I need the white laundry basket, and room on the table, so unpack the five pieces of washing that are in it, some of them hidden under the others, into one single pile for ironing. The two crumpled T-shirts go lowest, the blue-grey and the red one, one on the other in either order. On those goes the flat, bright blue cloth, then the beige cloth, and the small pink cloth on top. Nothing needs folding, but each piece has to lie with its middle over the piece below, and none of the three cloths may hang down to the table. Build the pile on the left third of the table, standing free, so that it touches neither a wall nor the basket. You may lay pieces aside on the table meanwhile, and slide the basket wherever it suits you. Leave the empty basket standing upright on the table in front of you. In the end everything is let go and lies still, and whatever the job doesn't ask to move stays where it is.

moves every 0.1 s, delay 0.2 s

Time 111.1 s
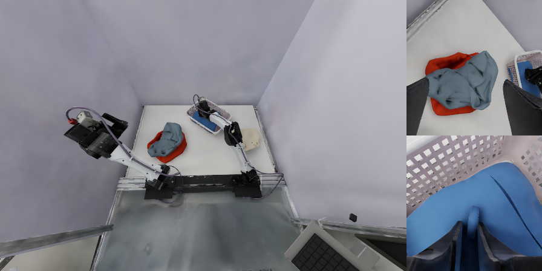C559 R500720442473558577594500533017 L399634341471544585569448550087

hold
hold
hold
hold
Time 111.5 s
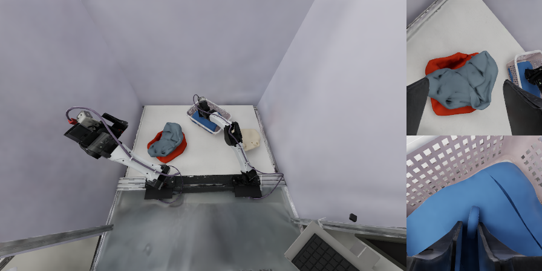C559 R500720442473559577594500533017 L399634341471544585569448550087

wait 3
R501494500
R501487500
R502479500
R501472501
R500465503503500502490
R499458506505500503490
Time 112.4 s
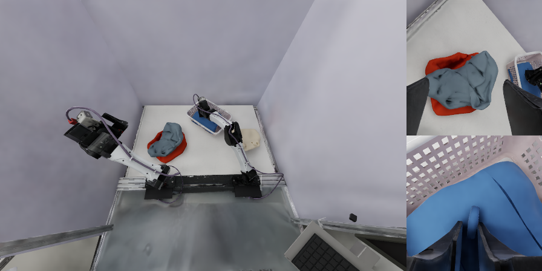C559 R501720441474561575594499533017 L399634341471544585569448550087

R497454509507500505490
R496451511509500506490
R494453514511500507490
R493456516512500508490
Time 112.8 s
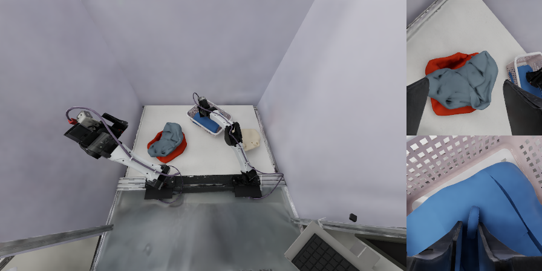C559 R503718438477568570594497534017 L399634341471544585569448550087

R492456517513500508490
R491455518513500508490
R491455518513500508490
R491455518513500508490
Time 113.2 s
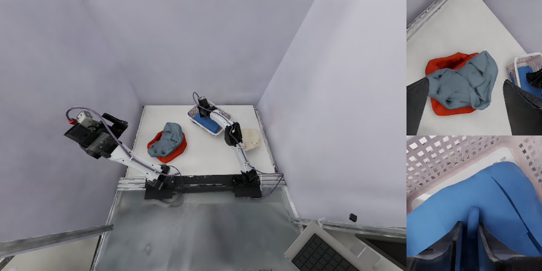C559 R503718437478569569594496534017 L399634341471544585569448550087

R491458518513500508490
R492463516512500508490
R493467514511500507490
R493471513510500506490
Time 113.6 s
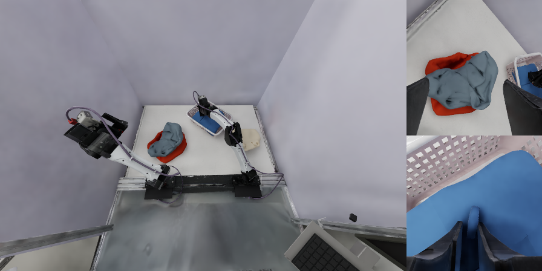C559 R503715438477567571594497534017 L399634341471544585569448550087

R494480510507500505490
R496491507504500503490
R497500504
R499504501
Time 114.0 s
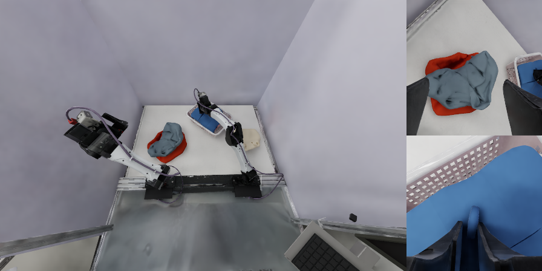C559 R501706441474560576594499533017 L399634341471544585569448550087

R499506500
R500507500
R500507499
R500507499
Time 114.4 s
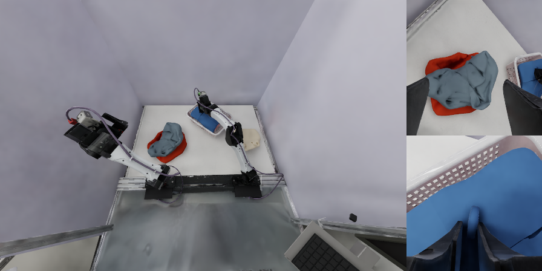C559 R501705442473558577594500533017 L399634341471544585569448550087

R500507499
R500507499
R500507499
R500507499
R501498498500500500490
R502489497
R504474496502500501490
R507458494504500502490
R509444492505500502490
R512430490506500503490
R515421488508500504490
R518420487508500504490
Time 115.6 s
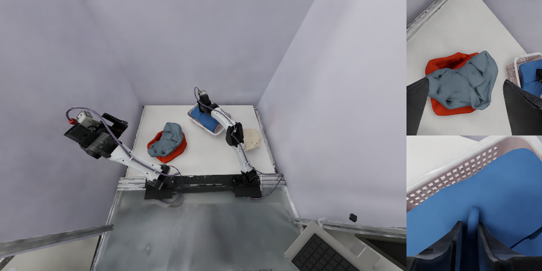C559 R501703441473558577594500533017 L399634341471544585569448550087

R523423483508499503490
R526428481507499502490
R529431479506499502490
R531435476506499501490
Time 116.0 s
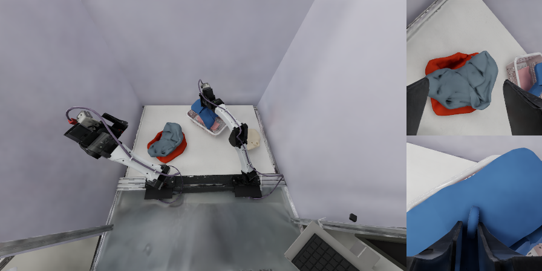C559 R504682439471550581594502533017 L399634341471544585569448550087

R529443476505499500490
R527450477504499499490
R521465481502498498490
R516477485501498497490
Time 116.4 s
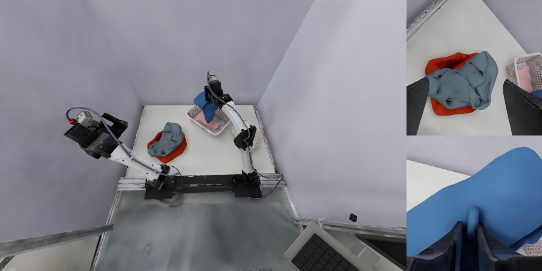C559 R512659434469541586595505532017 L399634341471544585569448550087

R511487490501498497490
R508491492501498496490
R506490492501498497490
R506490493501498497490
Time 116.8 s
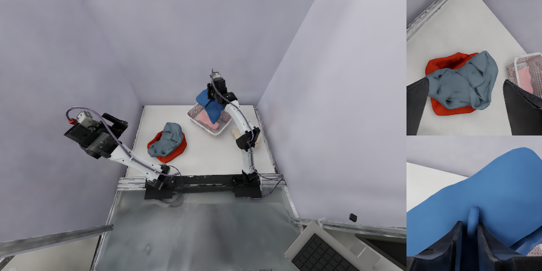C559 R515654431469540586595506532017 L399634341471544585569448550087

R506490493501498497490
R506488494502498498490
R506488495502498498490
R505488496503499499490
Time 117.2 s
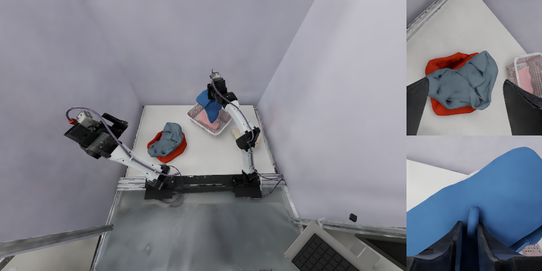C559 R515654431469542585594505532017 L399634341471544585569448550087

R503491497
R500497499
R499505502
R498509503
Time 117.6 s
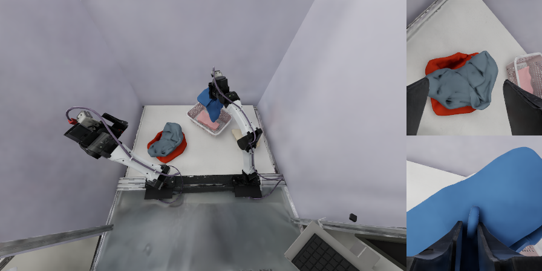C559 R517649429468539586594503534017 L399634341471544585569448550087

R497509503
R497509503
R498509503
R498509503
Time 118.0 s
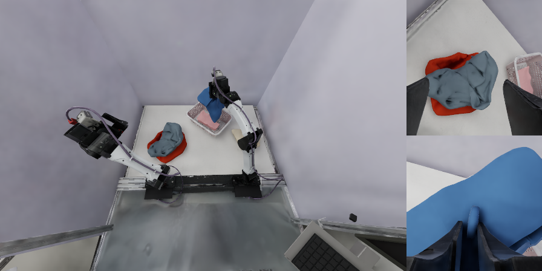C559 R517649429468539586594503534017 L399634341471544585569448550087

R498508503
R498504502
R498502502
R499502502
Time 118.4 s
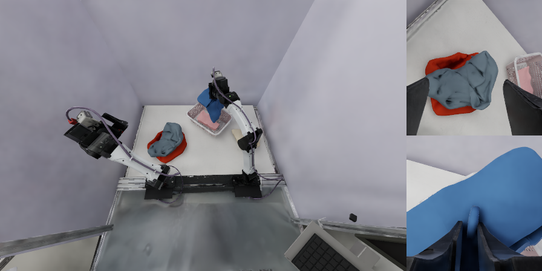C559 R517650429468540586594502534017 L399634341471544585569448550087

R500503502
R500503502
R499503501
R491503496499494500490
R484503491499489500490
R470503483500479500490
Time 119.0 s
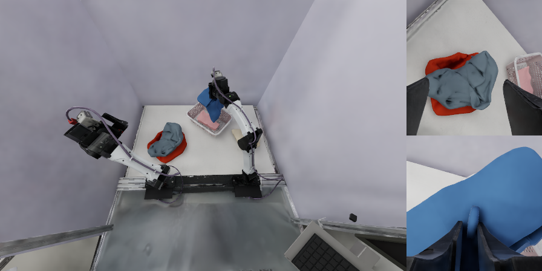C559 R517650429468539586594503534017 L399634341471544585569448550087

R460503475501471500490
R451499466502464500490
R445489459504460502490
R443479455506458504490
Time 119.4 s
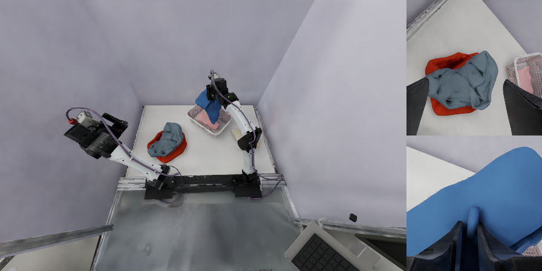C559 R511655427456542579588503547017 L399634341471544585569448550087

R443478455506457504490
R445480455505457504490
R445483456505457503490
R446496454505458503490
